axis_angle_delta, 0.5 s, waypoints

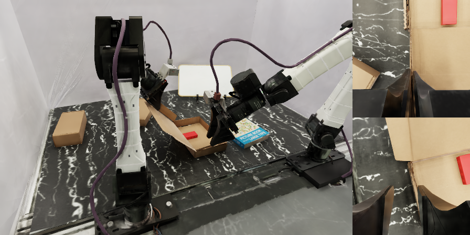R 144 24 94, 22 80 -57, 98 -19 10, 35. L 349 138 133, 4 -62 -78, -100 -4 -2, 1. Camera -352 336 506, 80 -31 -51, -36 -93 0

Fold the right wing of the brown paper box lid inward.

right position: -1.0 1.3 2.8; rotation: 0.61 -0.22 -0.76 20.6; gripper: 3.6
left position: 0.5 -2.5 0.7; rotation: 1.00 0.05 -0.03 23.8; gripper: 0.0
